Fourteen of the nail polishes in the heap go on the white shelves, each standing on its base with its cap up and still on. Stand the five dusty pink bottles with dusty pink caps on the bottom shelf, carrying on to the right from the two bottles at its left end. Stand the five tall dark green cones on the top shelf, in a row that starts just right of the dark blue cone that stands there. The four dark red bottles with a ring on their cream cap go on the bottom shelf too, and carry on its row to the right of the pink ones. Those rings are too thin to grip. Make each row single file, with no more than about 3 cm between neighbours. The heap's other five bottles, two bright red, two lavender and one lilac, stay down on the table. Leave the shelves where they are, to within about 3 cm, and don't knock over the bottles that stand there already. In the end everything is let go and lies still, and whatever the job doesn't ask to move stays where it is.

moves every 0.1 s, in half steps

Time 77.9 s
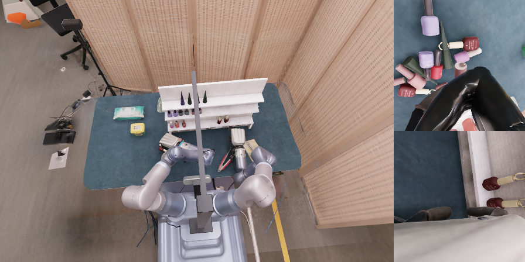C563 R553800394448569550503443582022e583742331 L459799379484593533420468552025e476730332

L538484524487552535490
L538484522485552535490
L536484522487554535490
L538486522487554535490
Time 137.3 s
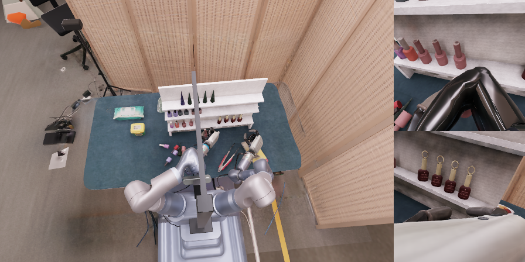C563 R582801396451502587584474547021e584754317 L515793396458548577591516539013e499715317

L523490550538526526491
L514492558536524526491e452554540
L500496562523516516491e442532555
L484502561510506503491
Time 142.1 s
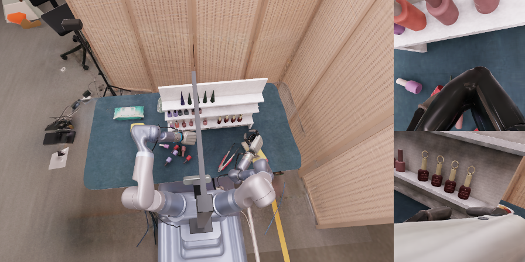C563 R582801396451502587584474547021e584754317 L482809389473593525596528500008e451698344

L458488516475504471500
L473496507485504485500
L488504499
L503504494
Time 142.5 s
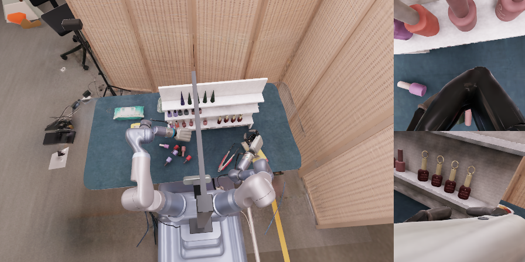C563 R582801396451502587584474547021e584754317 L477808390482597517598519496008e444704344

L502504498
hold
hold
hold
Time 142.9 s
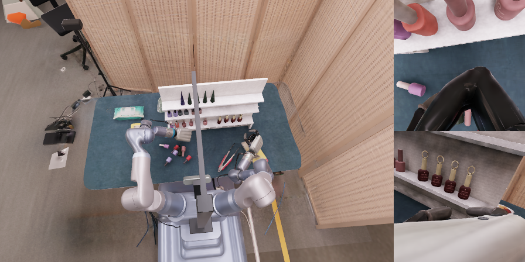C563 R582801396451502587584474547021e584754317 L478808390482597517598519496008e443705344

hold
L503502470491500489500
L506502442480500478500
L502504454485500485500
L501516468489502487500
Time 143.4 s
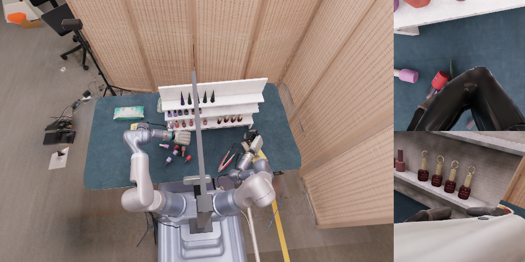C563 R582801396451502587584474547021e584754317 L478809382492599508600508495008e440708343

L505526468485500485500
L501528466487500487500
L502528482495500493500
L501528494
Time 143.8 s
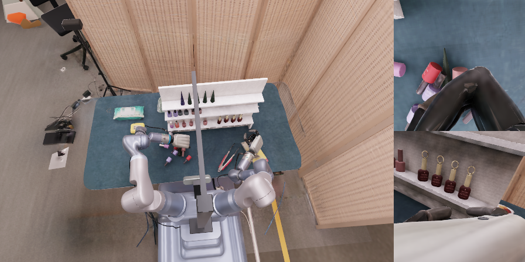C563 R582801396451502587584474547021e584754317 L479814378499600501600501495008e437717342

L500526498498500498500
L500520498
L500514498
L500512498
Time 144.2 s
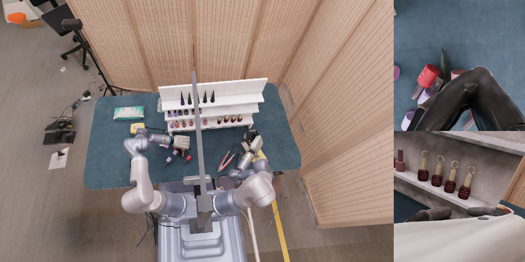C563 R582801396451502587584474547021e584754317 L479818378500600500600500495008e436722341

L500514498
L500516498
L500516498
L500510500
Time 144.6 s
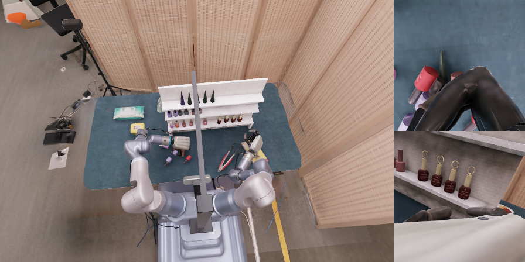C563 R582801396451502587584474547021e584754317 L479820378500600500600500495008e436725340

hold
hold
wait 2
L500500498
L500502498500502500500
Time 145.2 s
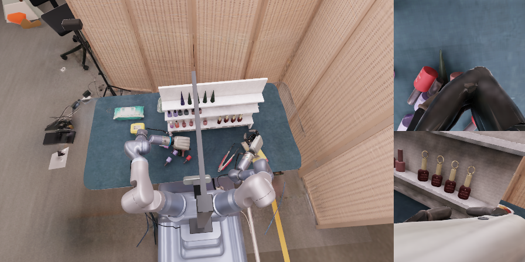C563 R582801396451502587584474547021e584754317 L479821377500600500600500495008e436725339

L499504488
L498508478
L497508468
L495508465
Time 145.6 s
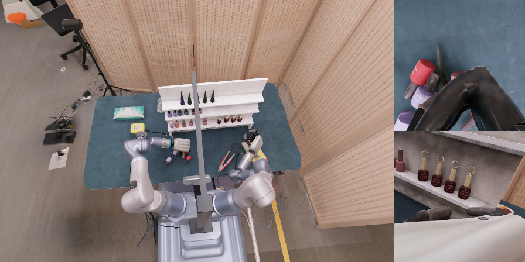C563 R582801396451502587584474547021e584754317 L479821374502600502600498494008e436723340

L492506461
L492506459
L492506461
L491510465
